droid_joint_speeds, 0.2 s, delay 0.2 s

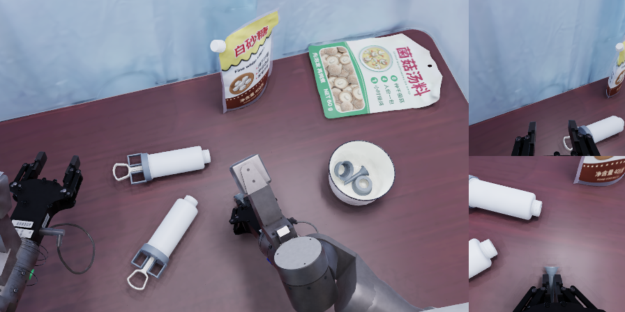R joints 0 13 -47 -110 41 44 -54, 389 -10 17, 70 14 -70, 20 -98 0, 7. L joints 25 42 -9 -124 -39 21 -8, 463 261 193, 89 -37 -26, -39 -92 0, 44. Camera 105 85 846, 42 -11 -90, -26 -97 0

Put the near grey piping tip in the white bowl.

[-0.13, -0.23, 0.23, -0.50, 0.15, 0.45, -0.58, 1.00, 0.00, 0.00, 0.00, 0.00, 0.00, 0.00, 0.00, 0.36]
